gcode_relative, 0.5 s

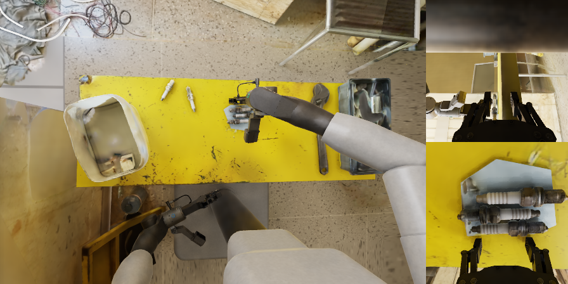R 441 -17 14, 14 1 -99, -6 100 1, 64. L 101 74 3, 43 -90 1, 0 0 -100, 29. Camera 309 209 905, -2 -13 -99, -1 -99 13

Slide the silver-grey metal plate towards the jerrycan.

T1 G91 G1 X-6.6 Y1.2 Z2.3 A0.0 B0.0 C0.0 S63.8
T2 G91 G1 X0.0 Y0.0 Z0.0 A0.0 B0.0 C0.0 S28.0
